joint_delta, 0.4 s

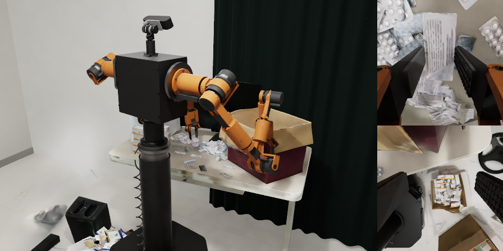R joints 122 -66 -83 -117 30 134 9, 374 -404 215, 25 1 -97, -1 -100 -1, 73. L joints -116 -97 132 -85 -5 103 72, 538 194 100, 16 1 -99, -89 43 -14, 35. Camera -1033 -1088 918, 72 61 -34, 64 -76 0

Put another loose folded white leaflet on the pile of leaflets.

L465487299668623356328489
